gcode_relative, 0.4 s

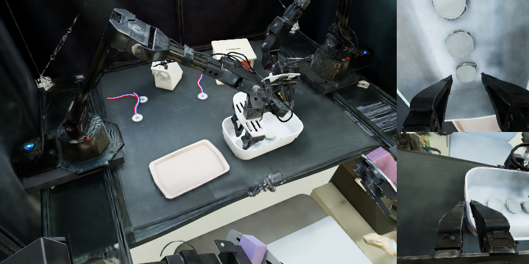R -144 -167 72, -86 8 -51, -3 98 20, 5. L -175 24 33, 0 -1 -100, -99 15 0, 47. Camera -635 377 680, 62 -28 -73, -41 -91 0

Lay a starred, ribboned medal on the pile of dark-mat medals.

T1 G91 G1 X0.0 Y0.0 Z0.0 A0.0 B0.0 C0.0 S0.9
T2 G91 G1 X6.2 Y0.9 Z45.3 A0.0 B0.0 C-7.0 S47.2
